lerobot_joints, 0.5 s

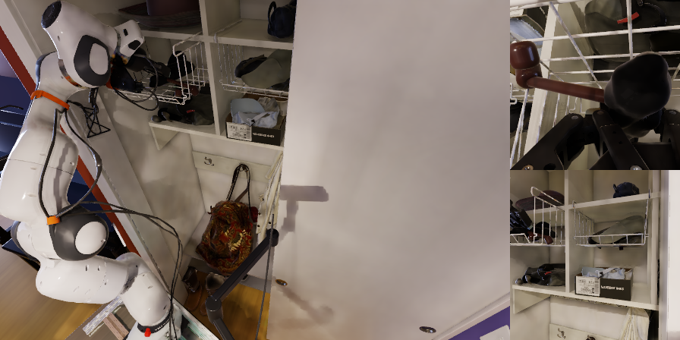R joints -10 -24 30 -79 -4 107 17, 457 237 261, 77 4 -64, -9 99 -4, 40. Camera -68 -495 575, 62 42 -66, 57 -82 0
{"j1.pos": -10.1, "j2.pos": -24.2, "j3.pos": 30.2, "j4.pos": -79.0, "j5.pos": -3.7, "j6.pos": 106.8, "j7.pos": 17.2, "grip.pos": 46}

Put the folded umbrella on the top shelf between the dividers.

{"j1.pos": -10.5, "j2.pos": -23.8, "j3.pos": 30.6, "j4.pos": -78.2, "j5.pos": -4.4, "j6.pos": 106.7, "j7.pos": 17.5, "grip.pos": 0}
